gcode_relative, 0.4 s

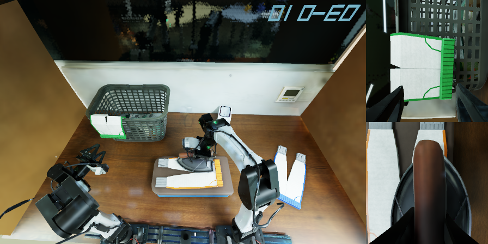R 312 -66 163, -4 41 -91, 100 1 -4, 29. L 323 401 200, 92 -40 -3, -4 -1 -100, 58. Camera -63 -19 862, 65 2 -76, 1 -100 -2

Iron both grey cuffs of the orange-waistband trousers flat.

T1 G91 G1 X-0.2 Y8.7 Z-24.2 A-0.1 B0.4 C-0.7 S0.0
T2 G91 G1 X0.0 Y0.0 Z0.0 A0.0 B0.0 C0.0 S58.0
